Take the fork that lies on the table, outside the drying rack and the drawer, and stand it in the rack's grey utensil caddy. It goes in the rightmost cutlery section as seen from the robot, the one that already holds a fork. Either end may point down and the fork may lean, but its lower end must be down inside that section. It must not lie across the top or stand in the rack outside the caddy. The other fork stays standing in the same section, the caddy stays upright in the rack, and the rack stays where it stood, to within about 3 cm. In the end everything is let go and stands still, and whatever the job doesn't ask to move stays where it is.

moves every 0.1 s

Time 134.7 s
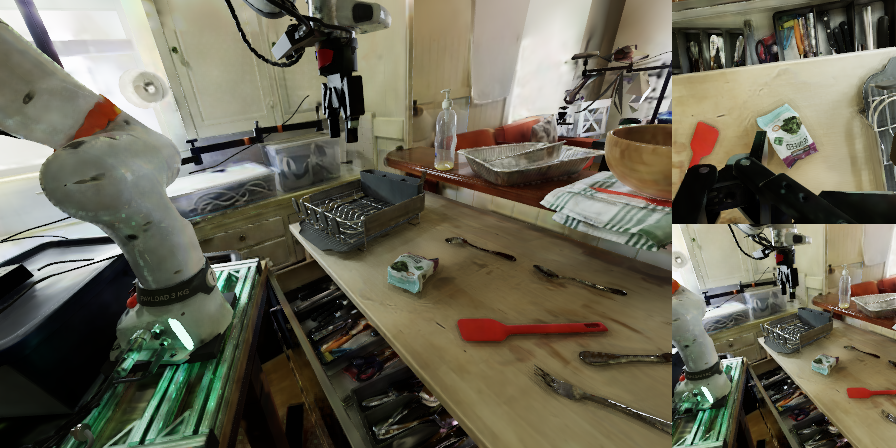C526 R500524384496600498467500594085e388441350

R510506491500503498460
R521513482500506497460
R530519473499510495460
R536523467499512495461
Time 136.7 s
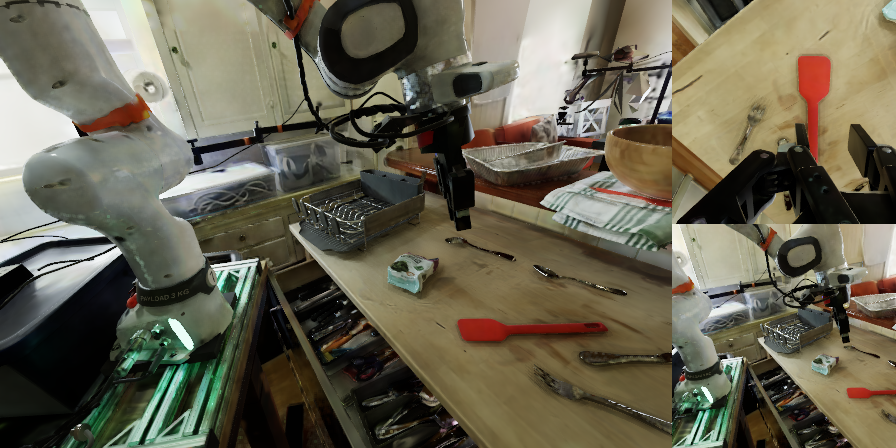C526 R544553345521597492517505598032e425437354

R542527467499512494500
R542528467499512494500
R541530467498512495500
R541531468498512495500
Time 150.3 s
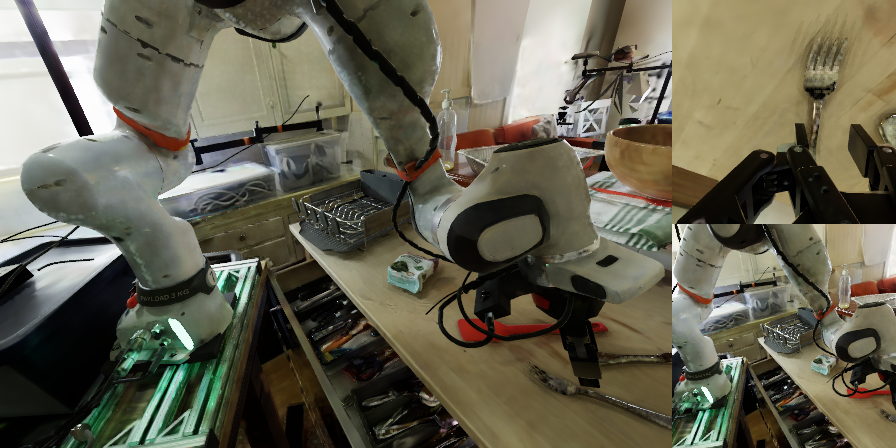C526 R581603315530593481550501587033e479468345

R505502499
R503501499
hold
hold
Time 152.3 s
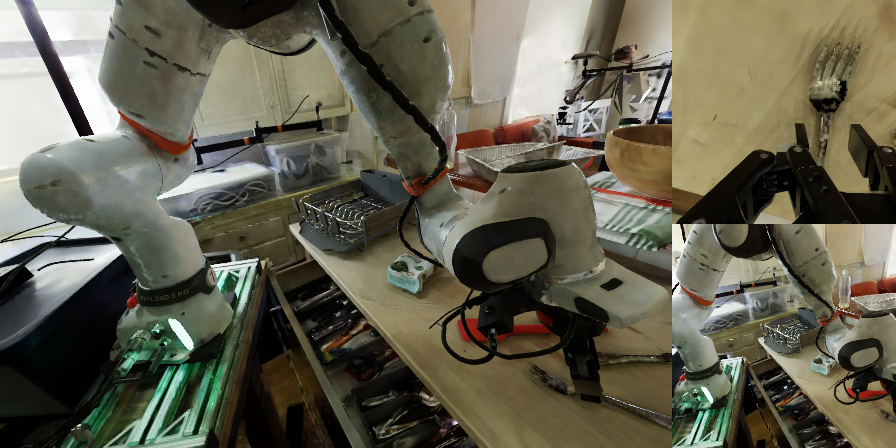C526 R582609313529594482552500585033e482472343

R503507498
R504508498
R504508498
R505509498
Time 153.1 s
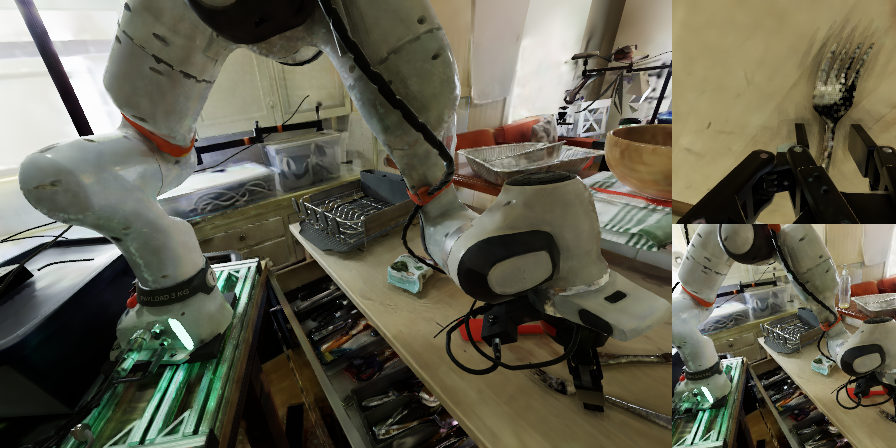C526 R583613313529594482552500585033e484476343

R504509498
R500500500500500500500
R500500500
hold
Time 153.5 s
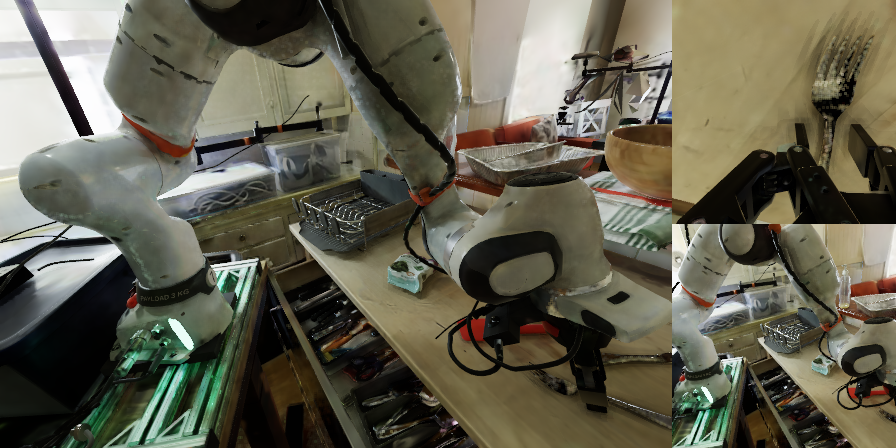C526 R584613312530594482553499585033e484476343

hold
R499499500500499500468
R499499500500499500468
R499499500500499500471
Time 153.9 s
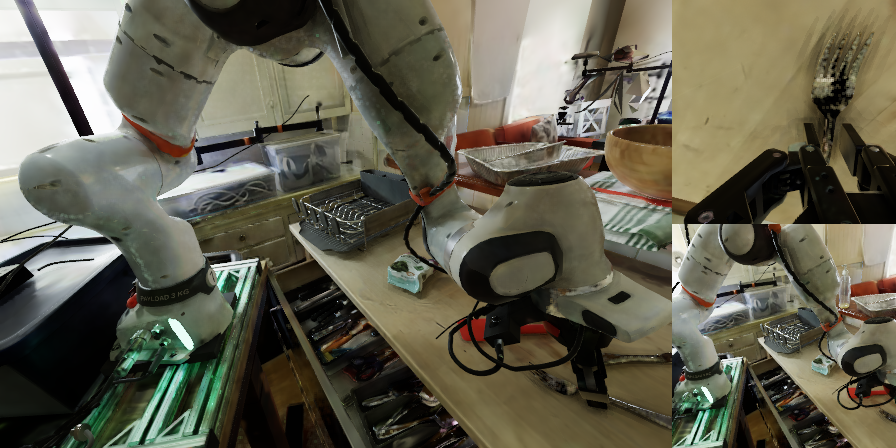C526 R584612312530594482553499585015e484476343

R498500501500499501481
R498500501500499501490
R498500501500499501491
R498500500499499501491
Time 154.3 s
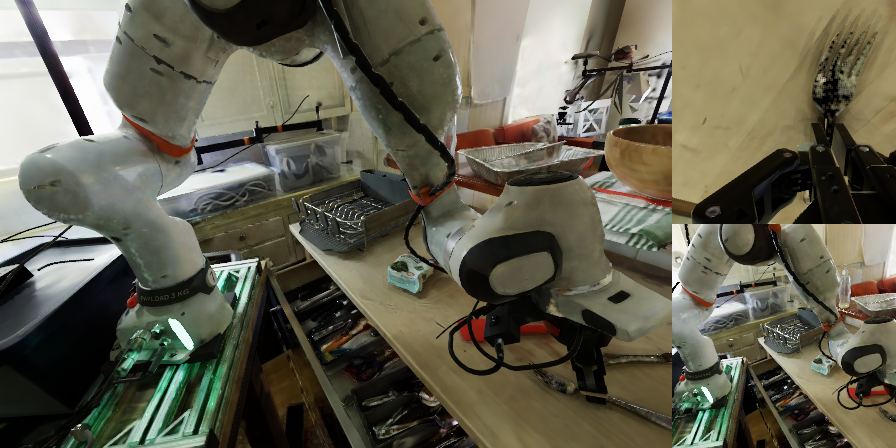C526 R584612312530594483553499585009e484476343

R497500499499499501491
R497500499
R497500499
R497500499
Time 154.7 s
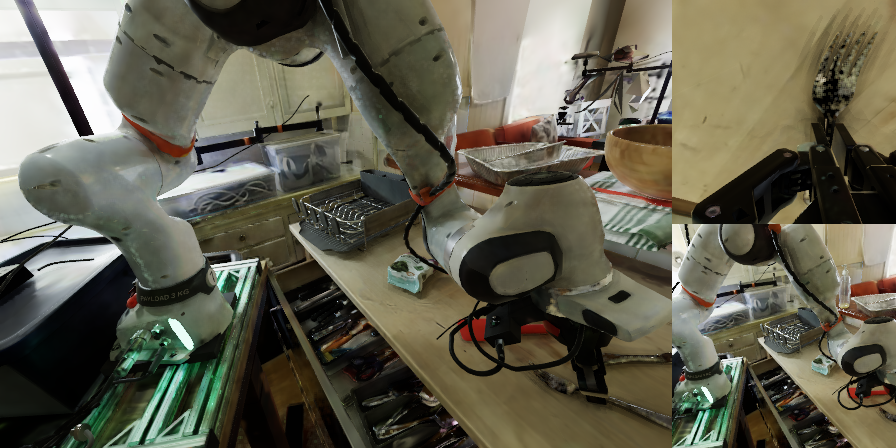C526 R584612312530594483552499586009e484476343

R497500500
R497500500
R498500500
R498500500
R498500500
R498500500
R498500500
R498500500
R498500500
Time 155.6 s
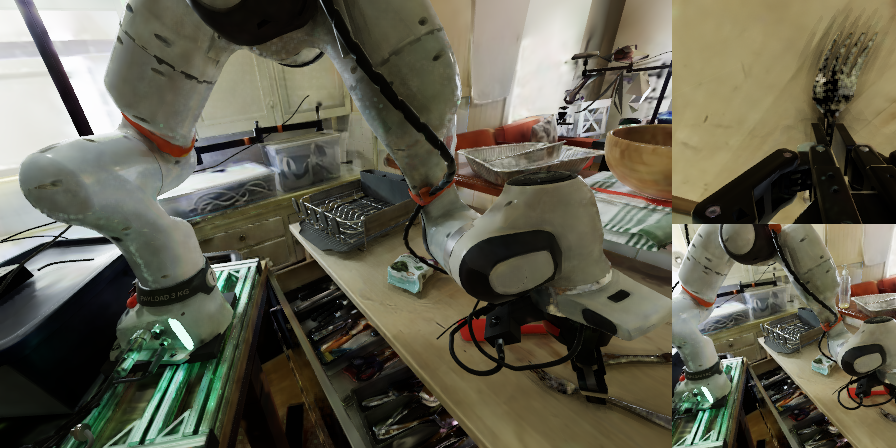C526 R584612312530594482552500586009e484476343

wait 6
R500494501
R499487502
R498475508
R498463515500499500491
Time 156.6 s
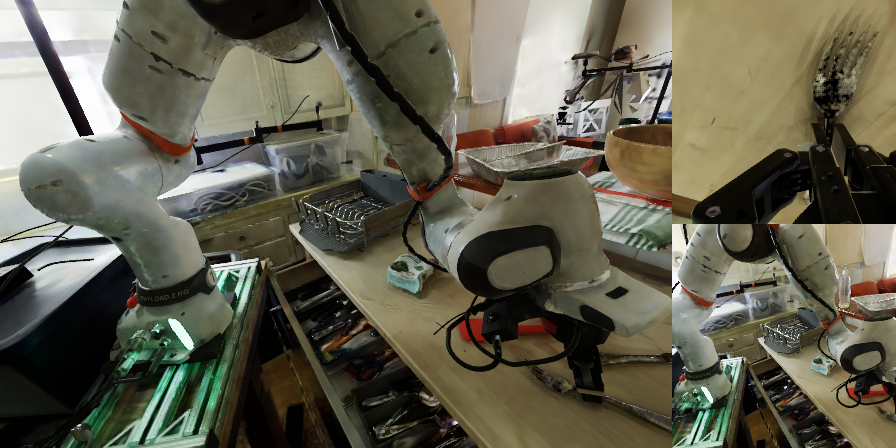C526 R583610313528594482552501586009e483473344

R495451527495489503491
R491443537491480507491
R486439548486471510491
R483439555484466512491
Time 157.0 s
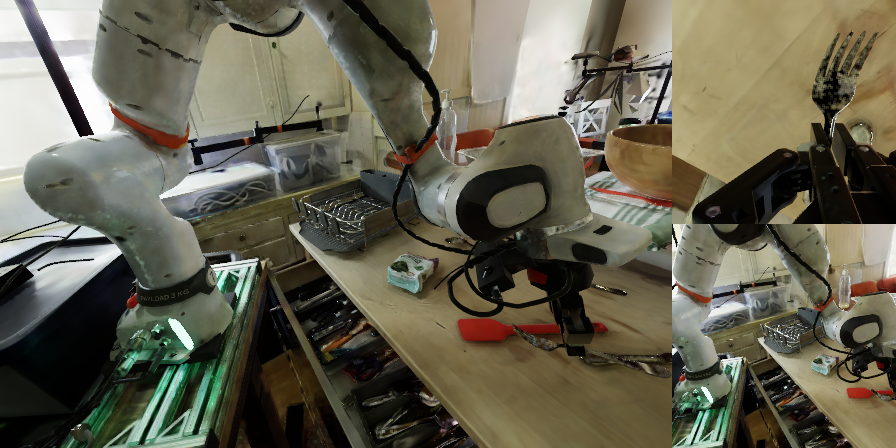C526 R581599322525595480539509592009e477465349

R481442560483464513491
R480445561483462513491
R480449561482462513491
R481451562482461513491
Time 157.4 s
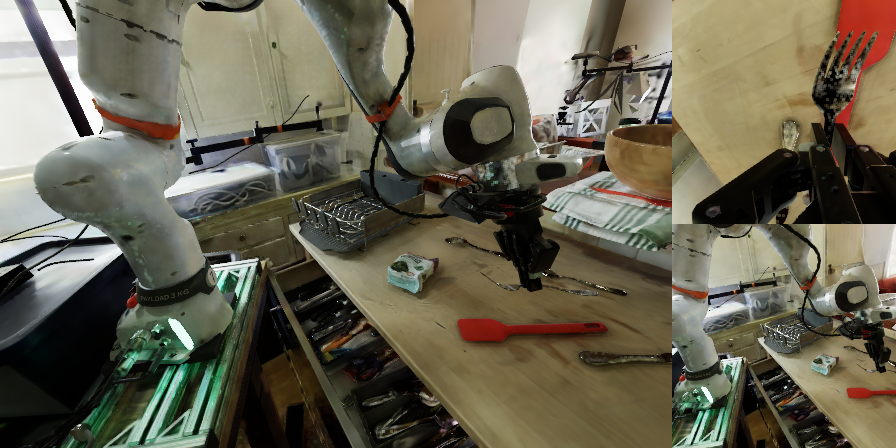C526 R573582344518594470496531595009e466454359

R483454564482461514491
R485455566483461514491
R487457567483461514491
R489458567483461513491
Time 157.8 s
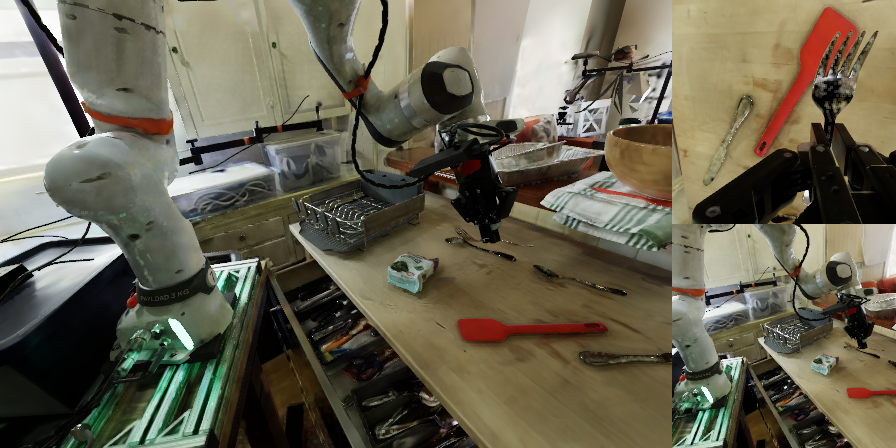C526 R565571365516591461456542579009e458449365

R492459568483461513491
R495460569483461513491
R498461571483460513491
R501462572483460513491
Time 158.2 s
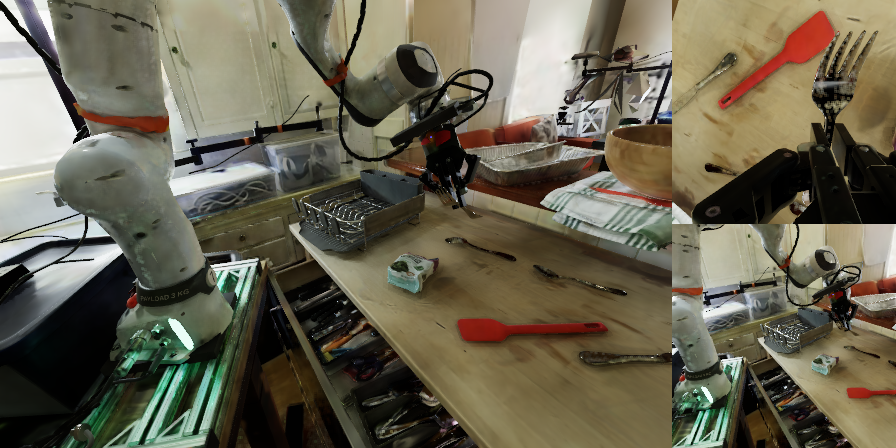C526 R558561386518586452424543548009e452447370

R503464574483461513491
R504465575483461513491
R506467578483461513491
R508470580483461513491
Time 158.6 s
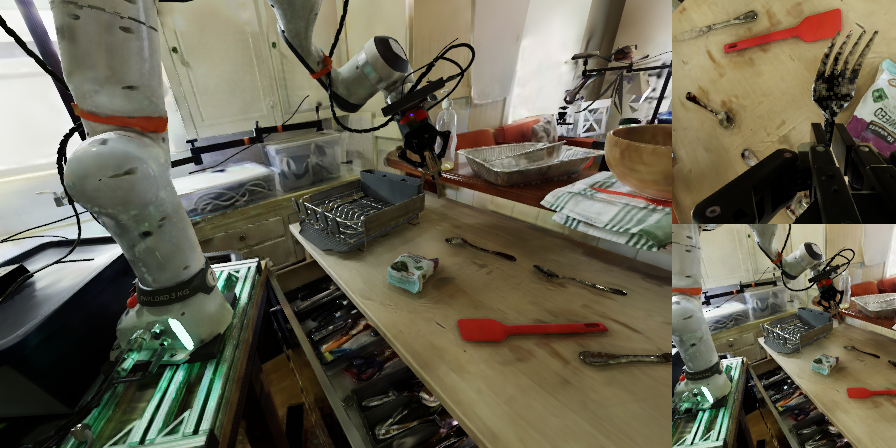C526 R553551407526580446407535507009e450447376

R511473582483462514491
R513475584483462514491
R517478586483462514491
R519480588483462514491
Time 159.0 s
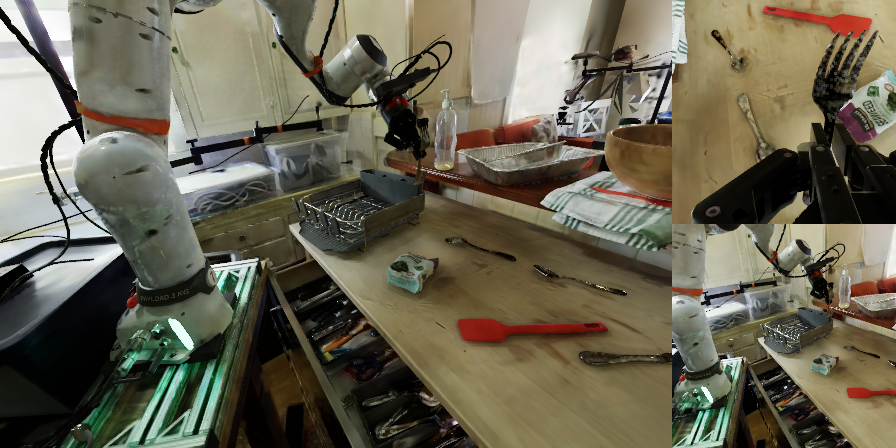C526 R551543429535575444408518466009e451451384

R524483590485466513491
R528485592487470512491
R536492584492480508491
R543498576496489504491
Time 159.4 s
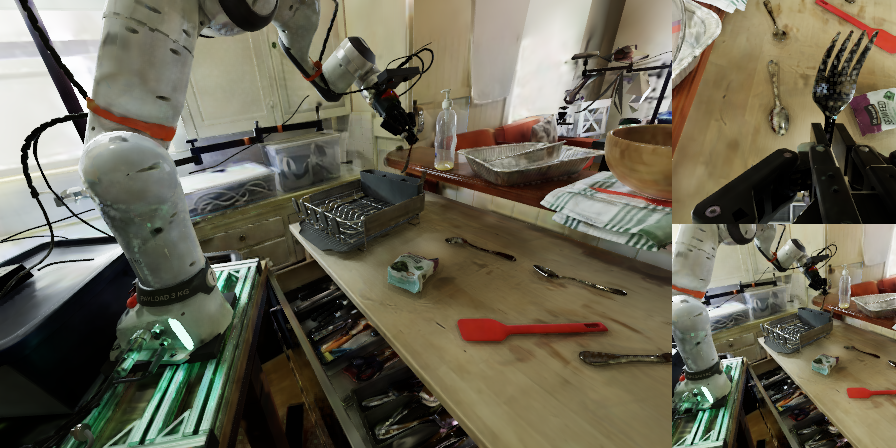C526 R552538449542572445419502441009e455458394

R547505558499496502491
R549509543
R541509528
R532505519
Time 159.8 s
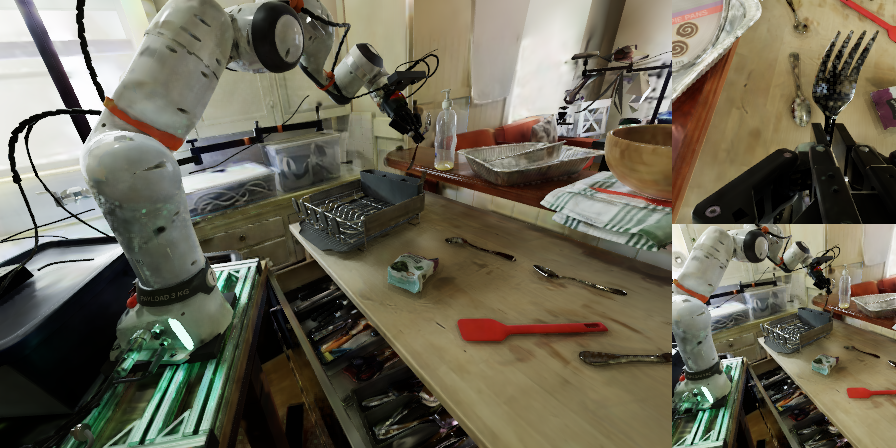C526 R561540462542572444421498439009e462473405

R523500514
R518496512502498498491
R515494511502498498491
R514495510502498498491
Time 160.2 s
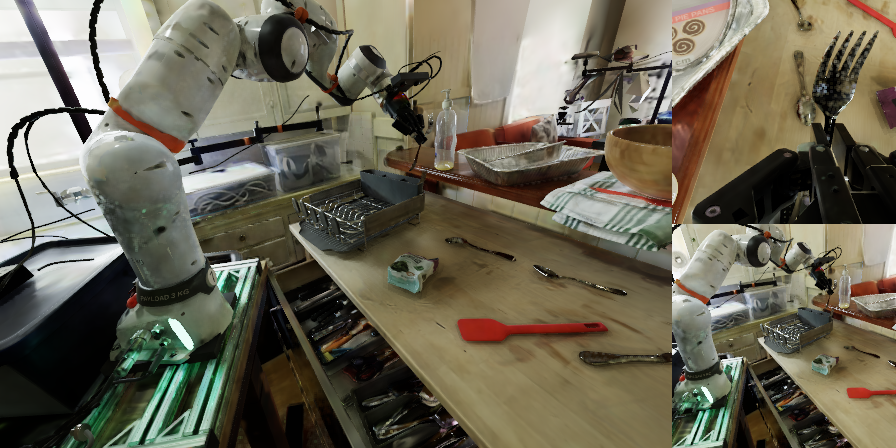C526 R562541463541572444421498439009e463477406

R513496508502499498491
R512495506502499498491
R509494505
R506493504
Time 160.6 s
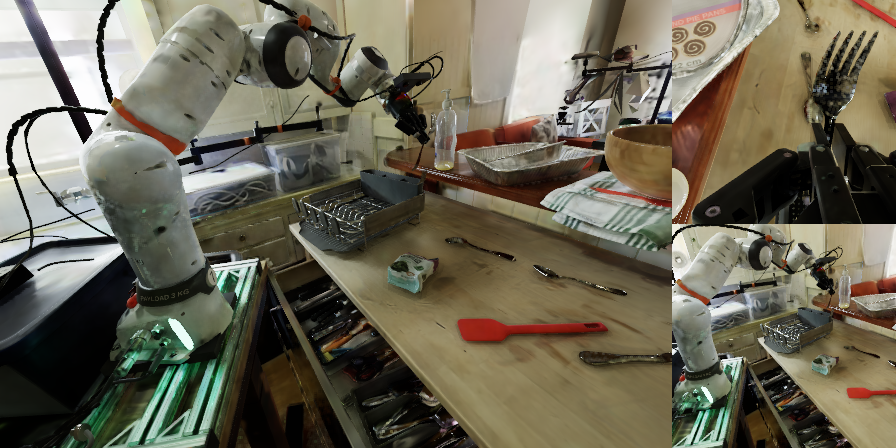C526 R565541464543572445422499438009e464480408

R503495503
R501497501
hold
hold
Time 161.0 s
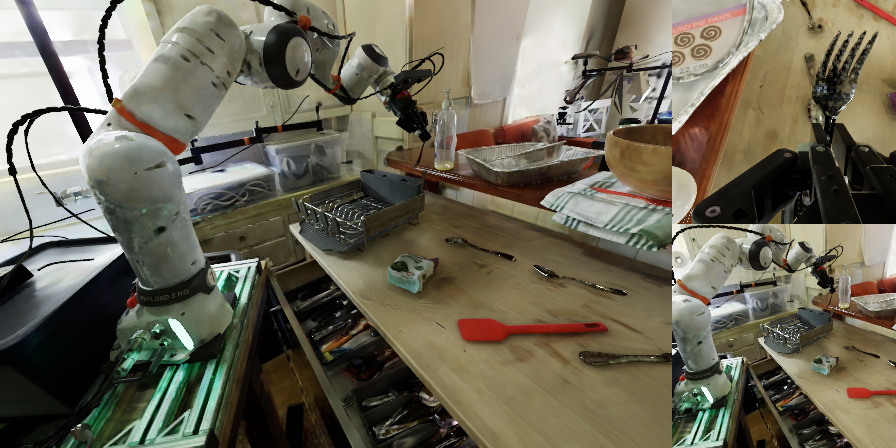C526 R566539465543572446422500438009e464480408

hold
hold
hold
hold
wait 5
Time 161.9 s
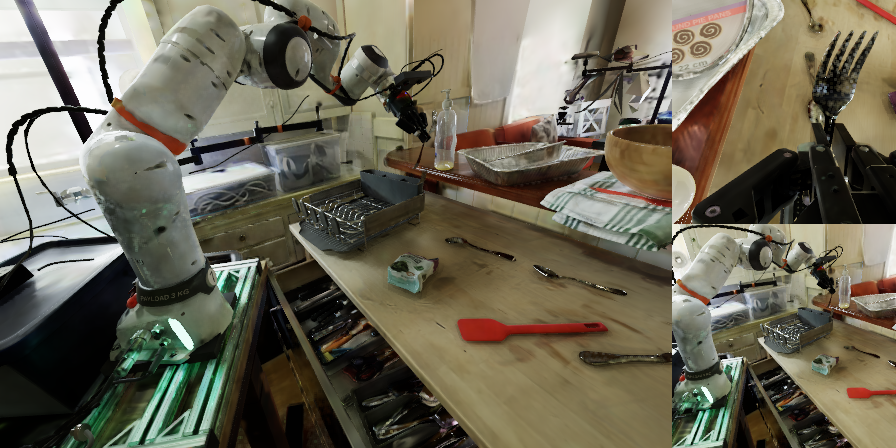C526 R566540465543572446422500437009e464480408

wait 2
R499511502502500501492
R498524505503499502492
R496536507504500503492
R494543507504500503491
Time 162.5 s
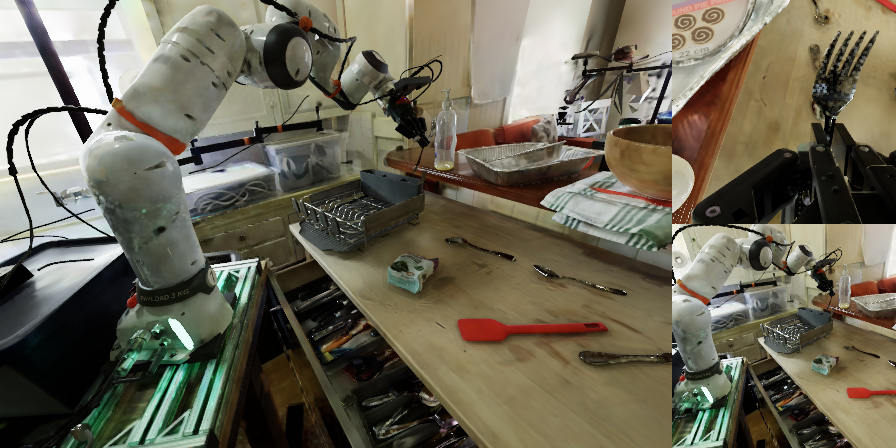C526 R566546467544573448424500435009e465480408

R492546509504501502492
R490547510503502502492
R489544510503502501491
R490539511502502501491
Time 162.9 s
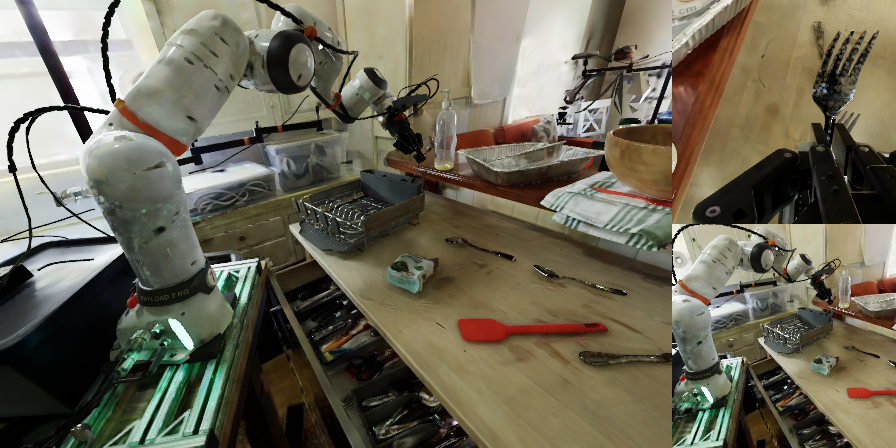C526 R564558469543574449424500435009e466483408

R491532510502502501491
R493521509502502500491
R494517508502502500492
R495515507502502500492
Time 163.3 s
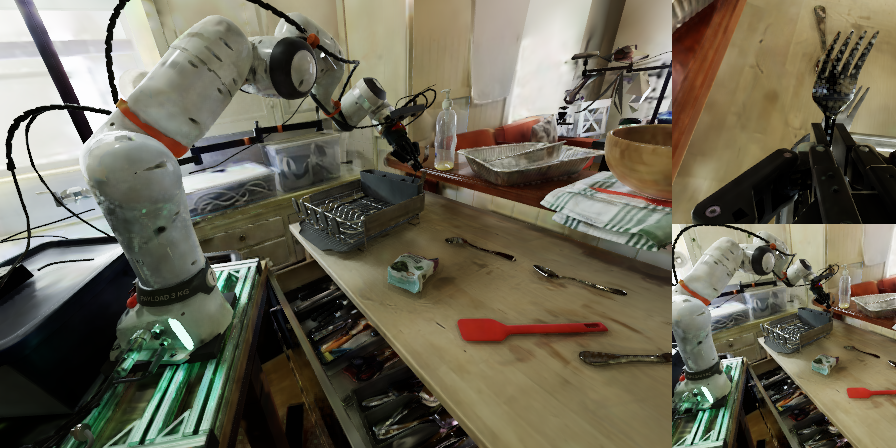C526 R562564470543575449424499435009e466485409

R495515507
R495516507
R495516507
R496515507
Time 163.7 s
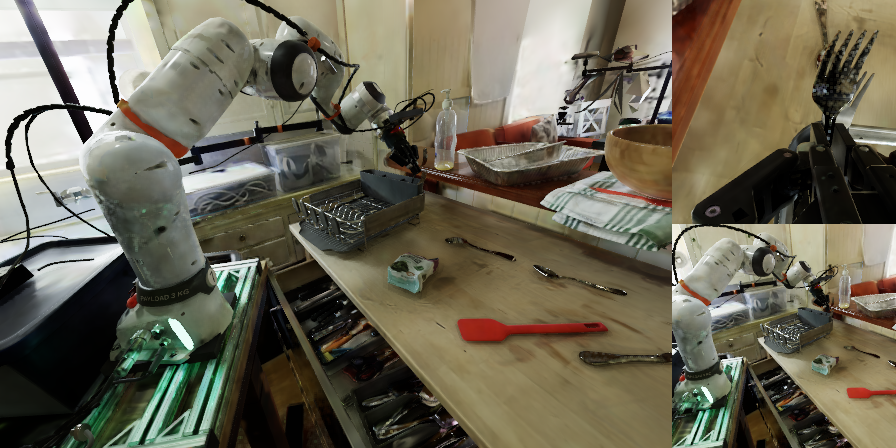C526 R561567471543575450424499435009e466486410

R496515506
R497513505
R498511504
R499508504
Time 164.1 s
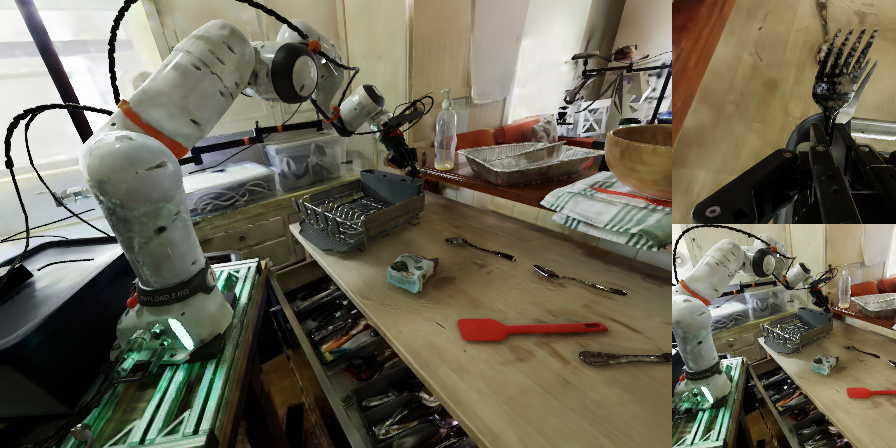C526 R560569472543575450424499435009e466487410

R499507503
R499506503
R500504503
R501502503
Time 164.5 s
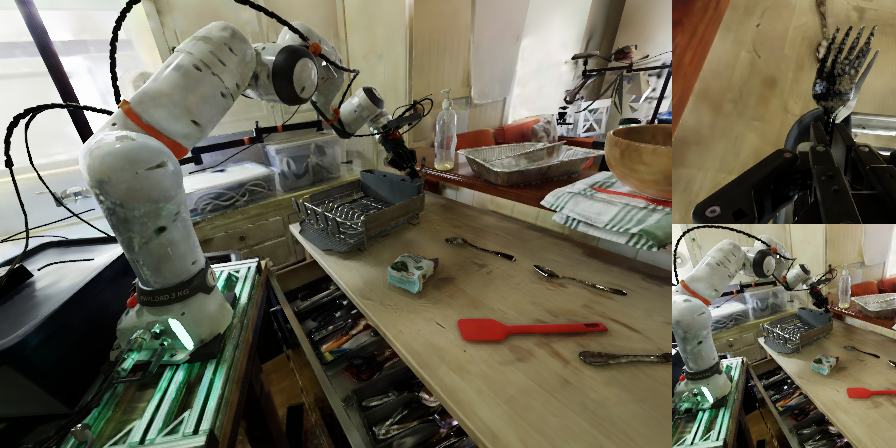C526 R560571472542575450423500436009e466488411

R501500503
R501499502
hold
R499498500
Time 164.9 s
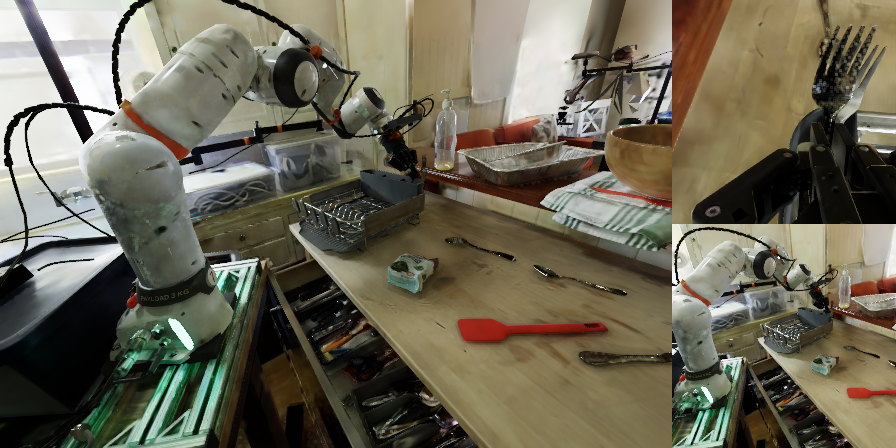C526 R560571473543575450423501436009e466489411

R498498499
R498498499
R498499499
R499499498
R499499498
R499499498
R499499498
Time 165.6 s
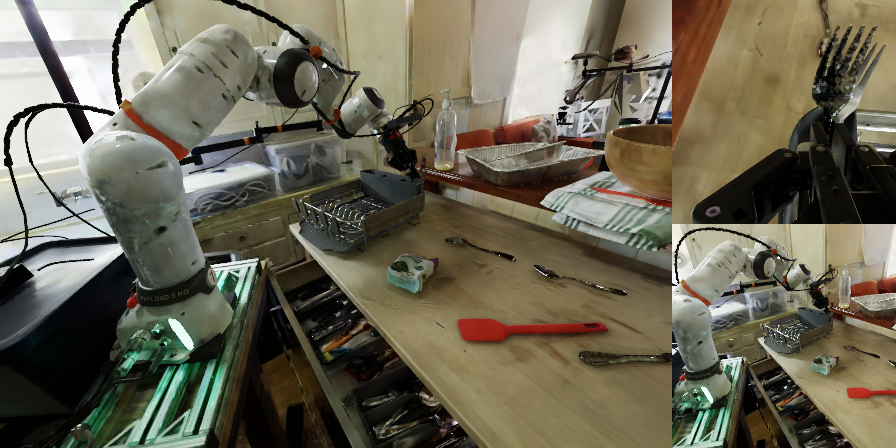C526 R560571473542576450423501436009e466489411

R499499499
R500499499
hold
R500499499499500500538
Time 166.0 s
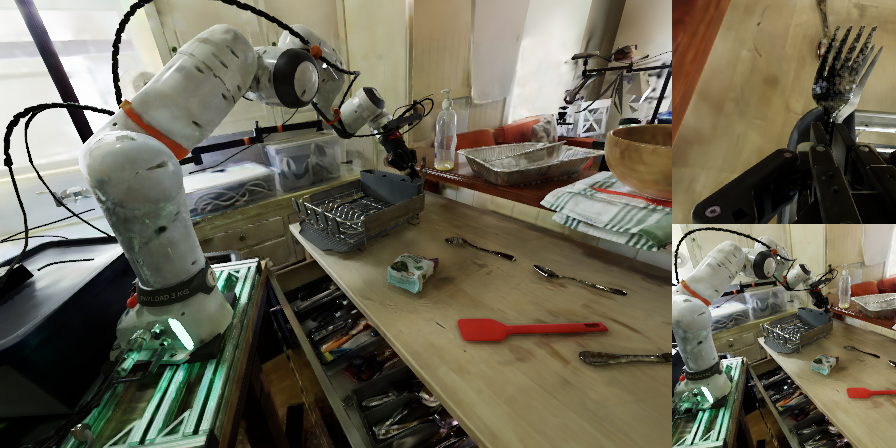C526 R560571472542575450423501436009e466489411

R500499500499500500538
R500499500500500500538
R501499501500500500533
R501500500500500500524
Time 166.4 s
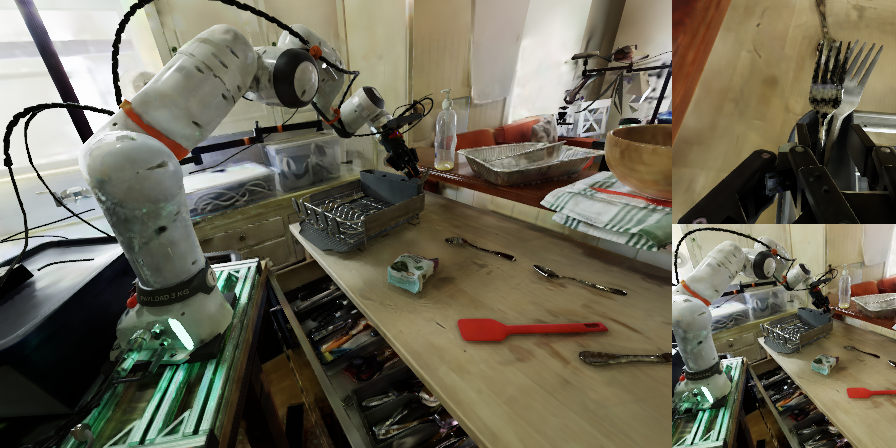C526 R560571472542575449423500436036e466489411

R501501500500500500516
R500501500500500500507
hold
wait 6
R499485502506500505500
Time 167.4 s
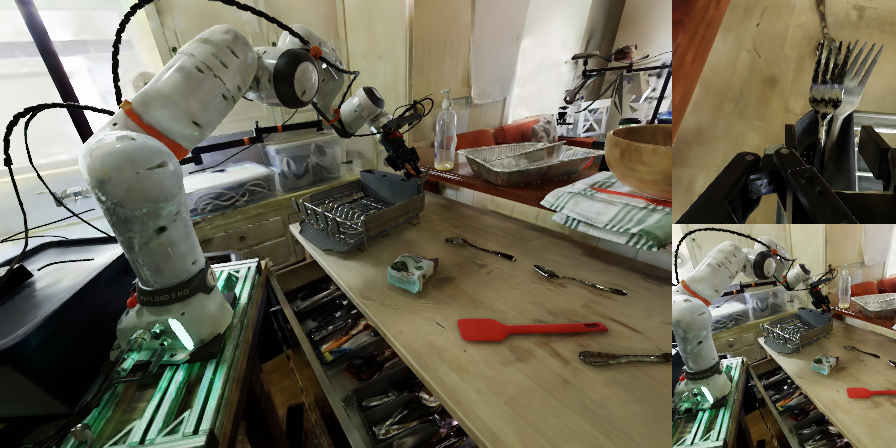C526 R560571473542576449423500437047e466488411

R497469504512500510500
R497454505518500514500
R497443505521499516500
R499455502517499512500
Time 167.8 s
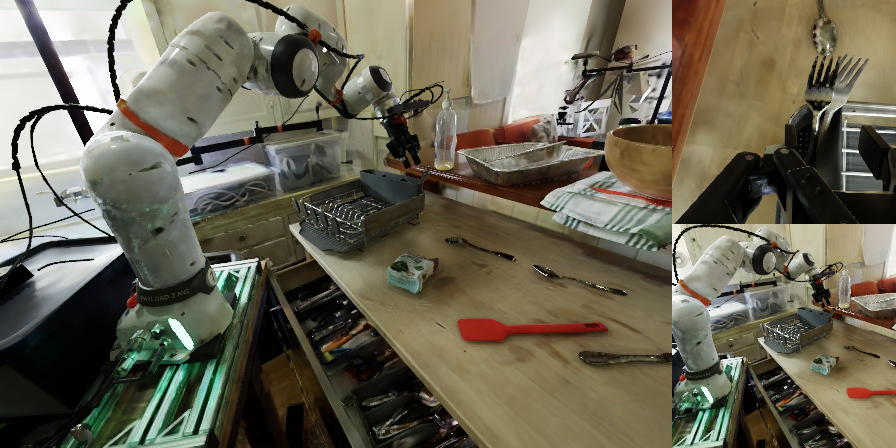C526 R559562474532585458422499438047e467484407

R499473501511499507500
R497491502506498503500
R495503503503498501500
R495505504
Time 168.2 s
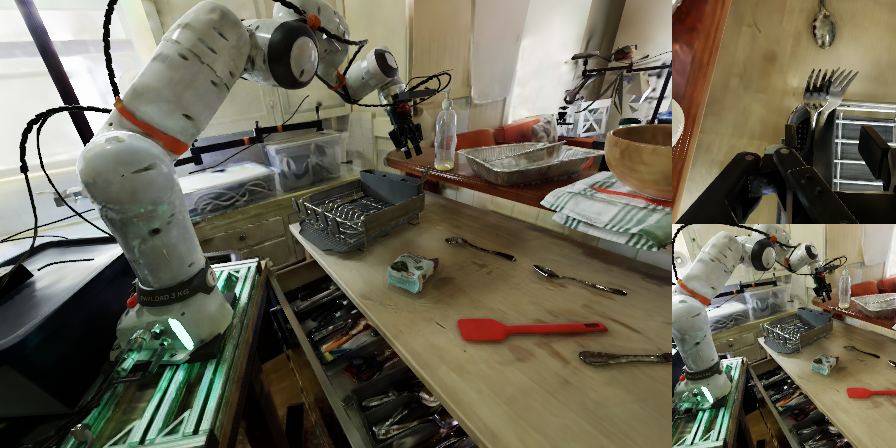C526 R559555474527590466422499437047e468479403

R496504503
R498501500
R500498498
R501496496
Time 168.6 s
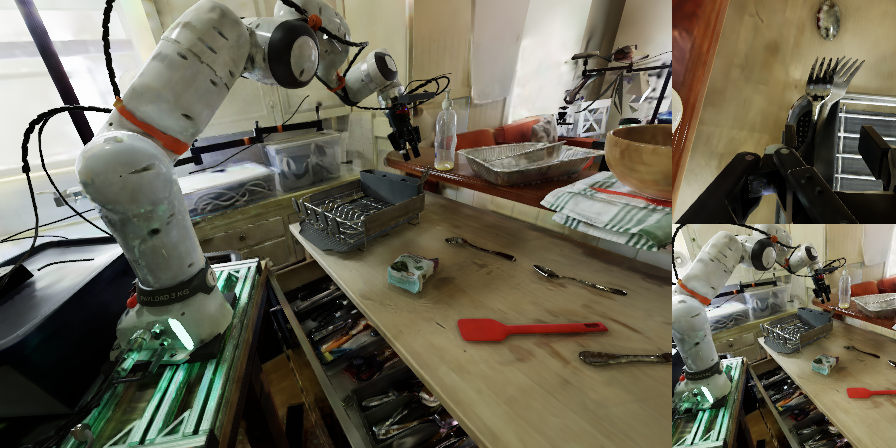C526 R558556475526591468423500436047e468479403

R500495497
R499497498
hold
hold
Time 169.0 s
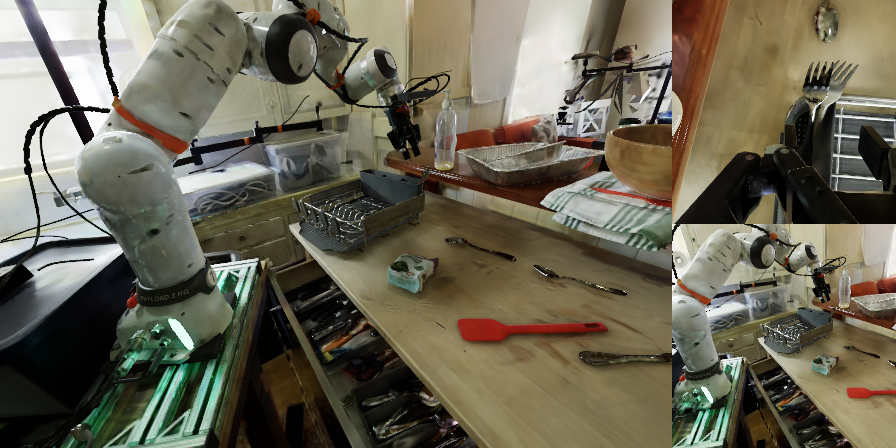C526 R558555474527591468423500436047e468477402

hold
R502501500
R502500501
R502500501
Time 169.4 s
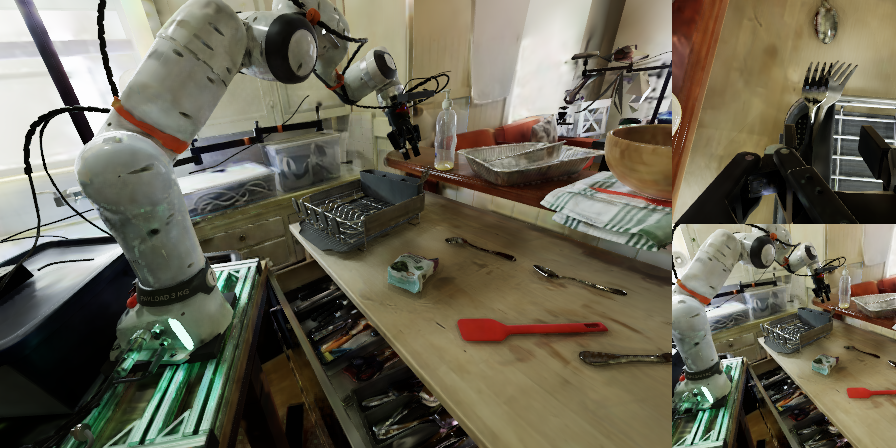C526 R558555474527591468423500437047e468477402

R502500501
R502500501
R501500501
R501500501
R501500501
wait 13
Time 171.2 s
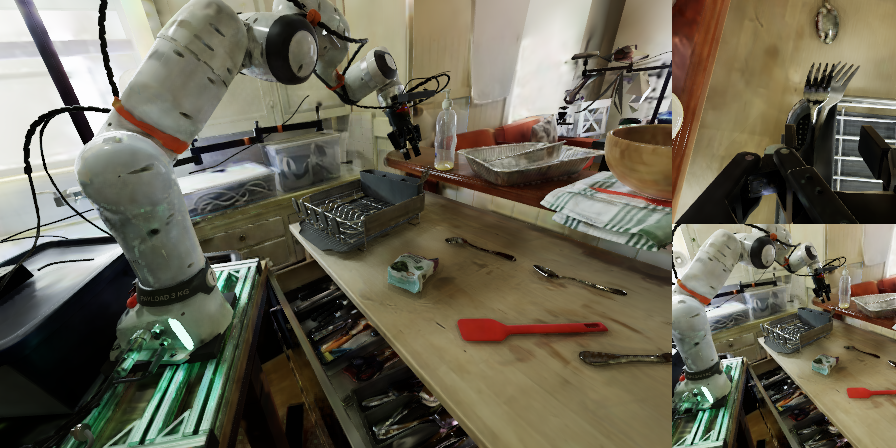C526 R558555474527591468423501437047e468477402

done
